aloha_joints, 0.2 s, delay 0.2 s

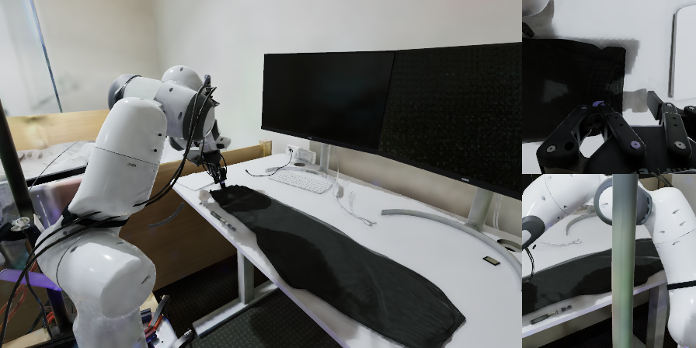R joints 20 30 30 -95 -30 126 66, 510 485 26, 19 -2 -98, 3 100 -1, 53. Camera 5 -478 500, 56 74 -37, 80 -60 0
[0.356, 0.525, 0.529, -1.660, -0.525, 2.197, 1.158, 0.60]

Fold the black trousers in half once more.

[0.336, 0.487, 0.527, -1.745, -0.536, 2.265, 1.175, 0.60]
